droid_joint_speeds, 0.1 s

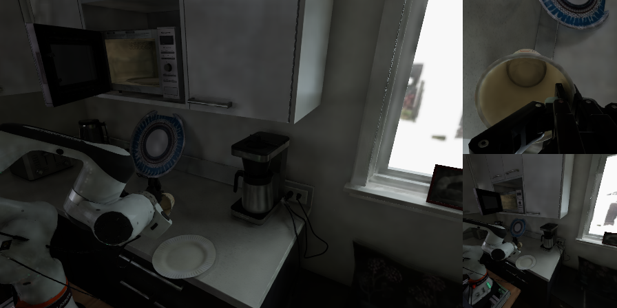R joints -43 -45 -25 -165 59 109 -27, 314 -165 276, 83 46 -32, 30 12 95, 10. Camera -237 -726 712, 82 44 -37, 47 -88 0

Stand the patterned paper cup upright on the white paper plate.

[-0.10, 0.39, -0.11, 0.10, -0.03, -0.07, -0.33, 0.88]
